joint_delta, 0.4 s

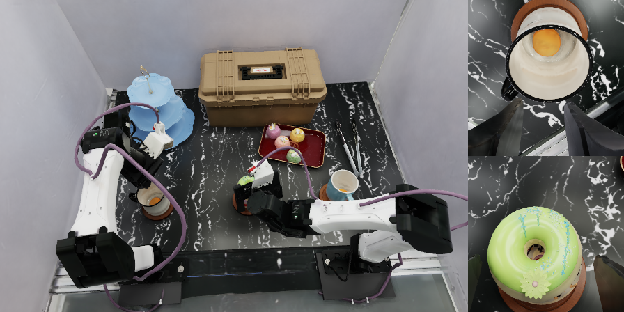R joints 74 82 40 6 47 28, 209 0 126, 86 32 -39, 34 -94 -1, 86. L joints 7 75 72 -76 14 50, 225 312 185, 23 -21 -95, -70 -71 -1, 32. Camera -163 50 934, 52 0 -86, -4 -100 -2

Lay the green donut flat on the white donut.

R492366587297493491501 L500500500500500500499
